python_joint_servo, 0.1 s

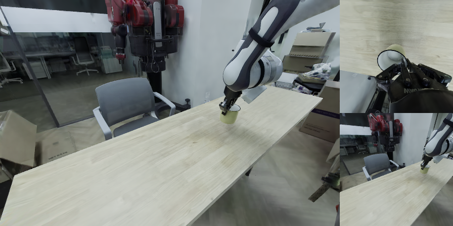R joints -3 35 -14 -120 9 168 -24, 597 -206 123, 19 -15 -97, -2 99 -16, 10. Camera 288 391 473, 69 -53 -50, -62 -79 -1
arm.servo_j([-0.046, 0.613, -0.250, -2.098, 0.164, 2.931, -0.420])
arm.gripper.move(0.010)

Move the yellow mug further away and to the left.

arm.servo_j([0.039, 0.773, -0.270, -1.894, 0.159, 2.862, -0.314])
arm.gripper.move(0.000)
